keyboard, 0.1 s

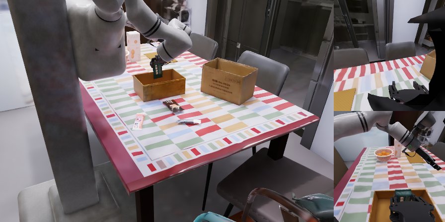R -44 473 1305, -31 67 67, 91 -1 42, 47. L 64 470 1533, 81 57 15, 20 -2 -98, 62. Camera 622, 0 49 87, 100 -1 0

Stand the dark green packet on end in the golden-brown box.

R> a2 f1 x7
